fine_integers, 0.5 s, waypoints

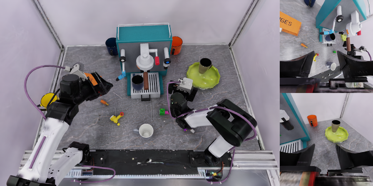R 346 -190 128, 93 -36 -6, -36 -93 1, 80. L 265 199 243, 80 -34 -49, 0 -82 57, 84. Camera -162 11 952, 49 3 -87, 1 -100 -2
34579,-19008,12802,20908,-3800,19579,8007,26549,19878,24296,22972,3622,11555,8400

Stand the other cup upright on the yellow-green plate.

28064,-10312,14444,22535,-2288,19875,8124,26631,19950,25345,22816,3658,11814,8400
